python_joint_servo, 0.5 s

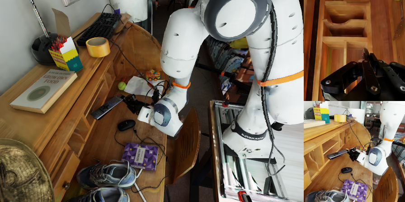R joints 0 33 4 -142 -151 94 86, 597 -82 354, 90 -43 -3, -3 1 -100, 10. Camera 327 443 925, 15 -68 -72, -98 -21 0
arm.servo_j([-0.002, 0.571, 0.075, -2.484, -2.639, 1.648, 1.498])
arm.gripper.move(0.010)

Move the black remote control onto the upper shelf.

arm.servo_j([0.067, 0.423, 0.013, -2.697, -2.675, 1.565, 1.593])
arm.gripper.move(0.000)
